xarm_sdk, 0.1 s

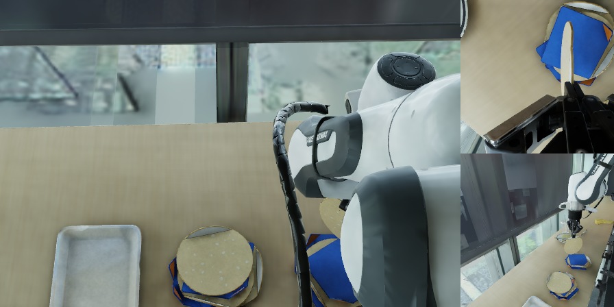R 546 -20 177, 0 0 -100, -81 59 0, 3. Camera -10 190 1211, 53 0 -85, -1 -100 0
arm.set_servo_cartesian([546.2, -19.8, 176.6, 179.9, 0.2, -126.2])
arm.set_gripper_position(31)

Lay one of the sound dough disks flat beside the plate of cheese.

arm.set_servo_cartesian([558.6, -20.5, 168.2, 179.8, 0.1, -126.3])
arm.set_gripper_position(29)
